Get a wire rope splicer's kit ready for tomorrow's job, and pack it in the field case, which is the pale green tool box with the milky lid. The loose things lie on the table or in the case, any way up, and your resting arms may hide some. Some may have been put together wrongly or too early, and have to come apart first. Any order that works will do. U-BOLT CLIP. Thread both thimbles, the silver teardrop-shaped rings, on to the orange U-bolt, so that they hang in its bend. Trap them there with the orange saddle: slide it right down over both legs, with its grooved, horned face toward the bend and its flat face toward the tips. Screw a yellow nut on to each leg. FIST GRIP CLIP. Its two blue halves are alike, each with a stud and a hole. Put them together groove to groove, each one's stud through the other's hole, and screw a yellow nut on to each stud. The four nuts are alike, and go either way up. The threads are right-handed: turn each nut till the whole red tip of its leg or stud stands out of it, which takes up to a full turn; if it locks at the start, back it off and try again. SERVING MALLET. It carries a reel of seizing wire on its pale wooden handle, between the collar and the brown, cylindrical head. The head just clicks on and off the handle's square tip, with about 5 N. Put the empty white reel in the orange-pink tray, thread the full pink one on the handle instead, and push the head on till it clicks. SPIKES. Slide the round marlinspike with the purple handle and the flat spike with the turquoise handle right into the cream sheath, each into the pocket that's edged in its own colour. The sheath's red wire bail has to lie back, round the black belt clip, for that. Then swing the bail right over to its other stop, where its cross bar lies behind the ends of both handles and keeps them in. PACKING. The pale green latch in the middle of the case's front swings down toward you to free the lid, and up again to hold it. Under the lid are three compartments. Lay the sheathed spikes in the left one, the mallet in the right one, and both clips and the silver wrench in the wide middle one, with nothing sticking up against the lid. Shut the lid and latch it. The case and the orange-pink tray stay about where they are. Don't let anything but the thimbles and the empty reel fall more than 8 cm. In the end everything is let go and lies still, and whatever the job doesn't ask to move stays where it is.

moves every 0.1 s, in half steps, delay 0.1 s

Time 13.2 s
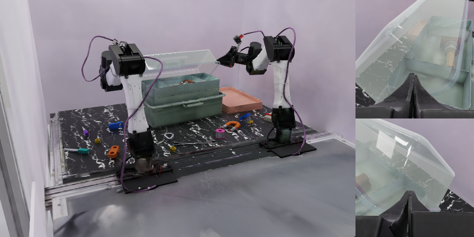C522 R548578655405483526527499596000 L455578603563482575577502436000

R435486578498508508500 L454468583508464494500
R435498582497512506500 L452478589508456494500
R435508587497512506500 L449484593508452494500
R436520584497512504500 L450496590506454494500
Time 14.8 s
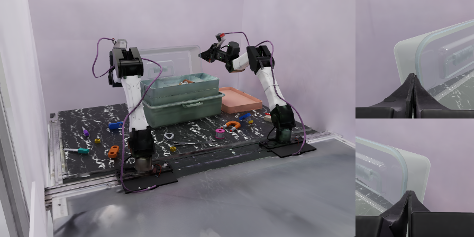C522 R529579688415473545547499588000 L436578636510471595600500490000

R480514492 L506520508495500498500
R482512491499494498500 L509518504
R482512491499494498500 L509518504
R482514491499494498500 L509518504
R482512491499494498500 L509518504
R482514491499494498500 L509516504
R482512491499494498500 L509516504
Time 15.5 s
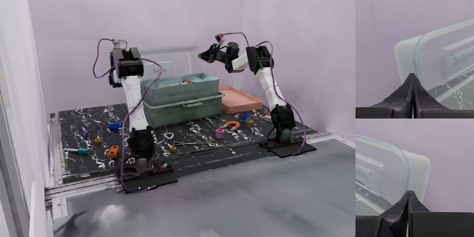C522 R529579688415474545547499588000 L435578636508471595600500491000

R482512491499494498500 L509516504
R485512492499494498500 L508516502
R485510492499494498500 L508514502
R485510492499494498500 L510512502
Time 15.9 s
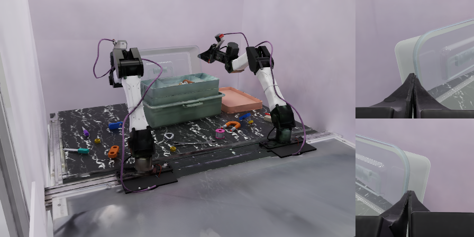C522 R529580689415474546547500588000 L435579636507471596600500492000

R487506493 L512510501
R486506491499494498500 L512506501498506501500
R489504492 L512506501498506501500
R489504492 L512504501500506500500
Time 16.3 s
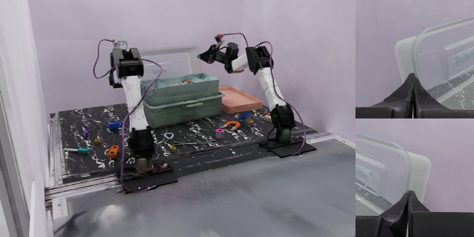C522 R528580689415474546547500588000 L435580636507472596600500493000

R491502491 L512502501500506500500
R491502491 L512502501500506500500
R491502491 L511502499
R491502491 L511502499
R491502491 L511502499
R491502491 L512502501
R491502491 L512502501500506500500
R491502491 L511500499
R491502491 L512502501500506500500
R515504503 L491500487
R537506514 L471498475500504500500
R550508521 L458492463
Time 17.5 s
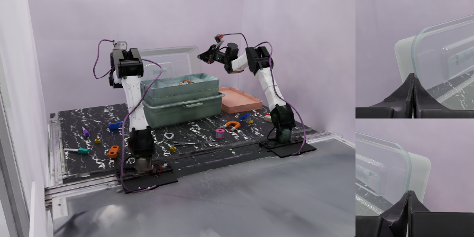C522 R528581689414474545546500589000 L435581636508473596600499492000

R566508526498496496500 L448476457504504503500
R588500521494498492514 L440472446500500504514
R609492517491502487508 L430470436496496505508
R612474490489502479524 L475466423486500508524
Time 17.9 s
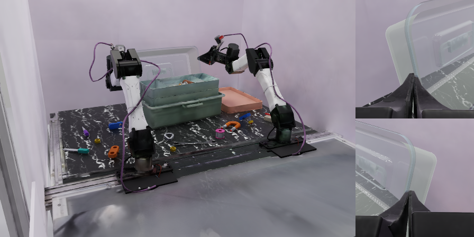C522 R530584687409479536536500593010 L435588632517481597598497482011

R611450461489502472515 L519446413480504513514
R614422442493506470531 L536420406483502518530
R607402429500506470519 L542412405486502521518
R615416430504510469531 L533428408484500522531
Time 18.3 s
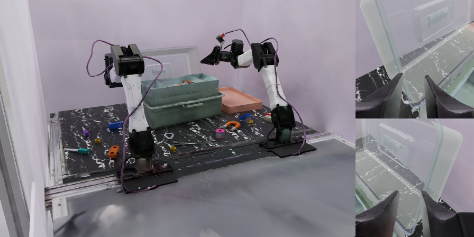C522 R533582675403494523523505597036 L443588621528495596596494472035

R619452430499512464519 L520458410477496521519
R611488432494514463532 L512468416475494520529
R608508434493516461520 L511466419476494519516
R596522429495516460524 L522458414477496521525
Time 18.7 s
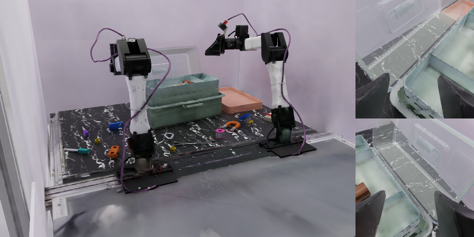C522 R537569654401508510510501599078 L457582607539510592592495461075

R584530419498512458512 L530450407476498524514
R575534428500514462508 L526444416481498524512
R571536437503514462500 L516438428486496525500
R566532467504518469500 L493450452493490522500
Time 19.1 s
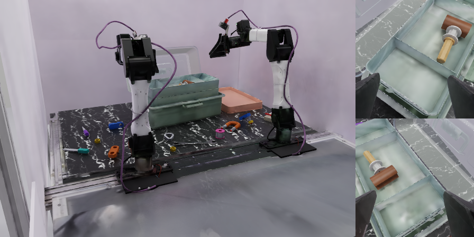C522 R539570638402520502503503600089 L470578595548524585588493452090

R569532493506522472500 L476466467497486520500
R569530520507526478500 L458472484500482518500
R567524532509528482500 L448466496507478517500
R565516538511528483500 L443456503514478518500
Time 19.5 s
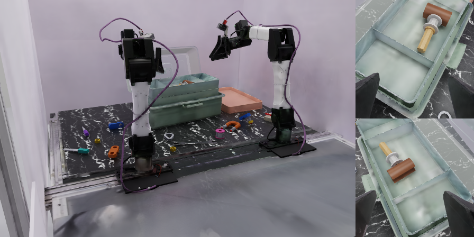C522 R540573632403525498499505600089 L474580590551532580586490450090

R564514539512530484500 L443452508517478518500
R565510540512530484500 L441450509518478517500
R563508541512530484500 L441450509518478517500
R557504540513526486500 L448452509518480517500
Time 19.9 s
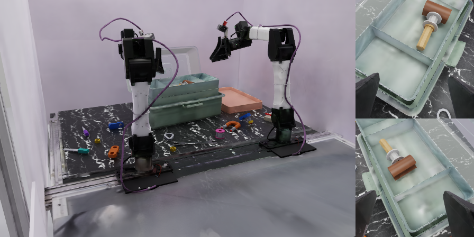C522 R541574632404527500501504600089 L474578590550532581586492450090

R549506537510524488500 L454464507514480513500
R534510530504518491500 L465480507507484510500
R517514518501510493500 L479496507503490505500
R502512508 L490504507
